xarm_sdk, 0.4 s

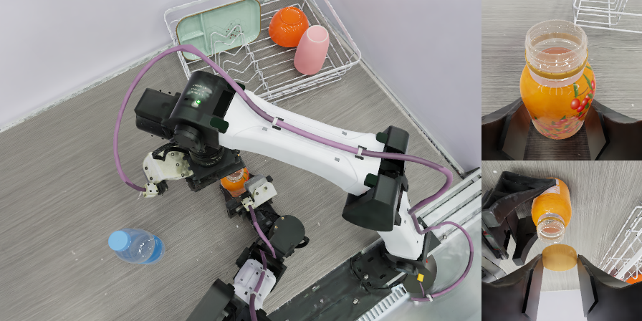R 336 -80 159, 3 3 -100, 100 -7 3, 38. L 323 -91 34, 100 2 -6, 2 -100 1, 56. Camera 142 8 758, 28 -18 -94, -53 -85 0
right.set_servo_cartesian([336.4, -80.3, 159.2, 178.4, -2.1, 86.1])
right.set_gripper_position(374)
left.set_servo_cartesian([323.3, -91.0, 33.8, 174.2, -86.7, 6.7])
left.set_gripper_position(549)

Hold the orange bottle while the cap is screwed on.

right.set_servo_cartesian([329.3, -86.9, 153.5, 180.7, 0.5, 87.0])
right.set_gripper_position(0)
left.set_servo_cartesian([322.3, -88.1, 28.0, 197.9, -86.1, -16.9])
left.set_gripper_position(154)
